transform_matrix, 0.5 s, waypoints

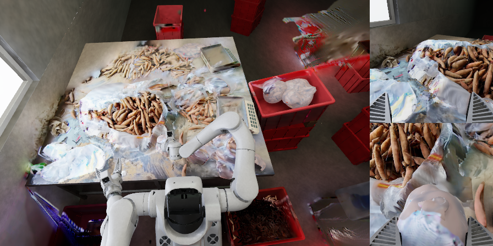R 468 124 192, 57 24 -79, 17 -97 -17, 102. L 273 439 325, 84 40 -37, 44 -90 0, 119. Camera -169 -12 1364, 56 0 -83, -4 -100 -3
right matrix: 0.808 0.165 0.566 0.468 0.031 -0.971 0.238 0.124 0.589 -0.175 -0.789 0.192; gripper: 0.102
left matrix: 0.331 0.436 0.837 0.273 0.164 -0.900 0.404 0.439 0.929 0.003 -0.369 0.325; gripper: 0.119

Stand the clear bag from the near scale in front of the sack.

right matrix: 0.773 0.391 0.501 0.426 0.214 -0.903 0.373 0.226 0.598 -0.181 -0.781 0.113; gripper: 0.062
left matrix: 0.332 0.435 0.837 0.273 0.163 -0.901 0.403 0.439 0.929 0.003 -0.369 0.325
